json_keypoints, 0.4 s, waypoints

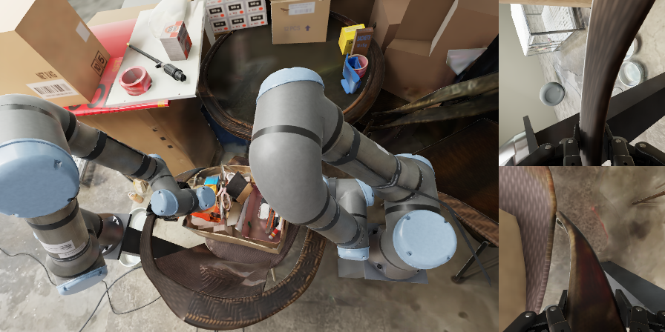R 151 -299 -147, 1 -14 -99, -14 -98 14, 60. L 98 353 -48, -9 87 -49, -21 -49 -84, 29. Camera -122 -203 848, 43 18 -89, 8 -98 -16
{"right": {"points": [149.2, -281.5, -28.3, 156.5, -259.4, -152.7, 145.0, -338.0, -141.4]}, "left": {"points": [108.3, 249.0, 10.1, 92.5, 341.2, -69.0, 102.9, 365.6, -27.2]}}

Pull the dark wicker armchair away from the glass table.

{"right": {"points": [145.6, -280.9, -29.4, 149.8, -278.0, -151.0, 144.2, -317.8, -145.3]}, "left": {"points": [102.8, 249.7, 10.0, 89.9, 349.0, -56.8, 94.1, 359.0, -39.8]}}
